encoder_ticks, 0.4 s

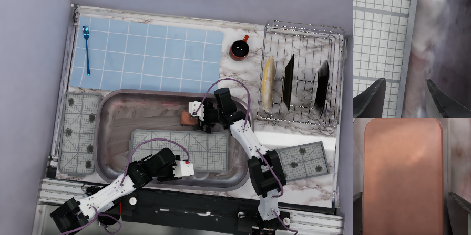R joints 28 122 80 -19 -48 -52, 355 10 23, -8 81 -58, 100 6 -4, 69. L joints -51 69 38 -25 20 20, 145 71 78, 10 -62 -78, -97 -23 6, 35. Camera 148 55 1505, 14 2 -99, 13 -99 0
2368,3442,2956,1830,1503,1451,69,1470,2828,2485,1760,2270,2275,35

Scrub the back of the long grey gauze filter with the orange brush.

2360,3411,2972,1781,1501,1441,70,1455,2833,2470,1830,2318,2342,37
